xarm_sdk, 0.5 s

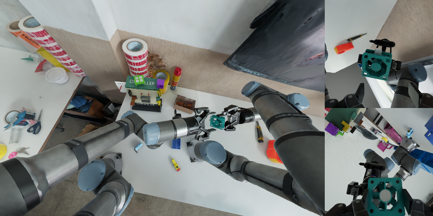R 143 -336 298, -5 100 -2, -78 -5 -62, 60. L 139 -280 343, 8 -98 -20, 88 -3 47, 77. Camera 69 6 762, 37 -13 -92, -15 -99 7
right.set_servo_cartesian([143.4, -335.8, 297.6, -92.1, 51.6, 1.1])
right.set_gripper_position(581)
left.set_servo_cartesian([139.5, -279.6, 343.2, 112.8, 59.5, 24.3])
left.set_gripper_position(751)

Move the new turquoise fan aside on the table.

right.set_servo_cartesian([144.1, -352.4, 184.2, -108.1, 8.8, 9.8])
right.set_gripper_position(196)
left.set_servo_cartesian([139.5, -279.6, 343.4, 112.8, 59.5, 24.3])
left.set_gripper_position(759)
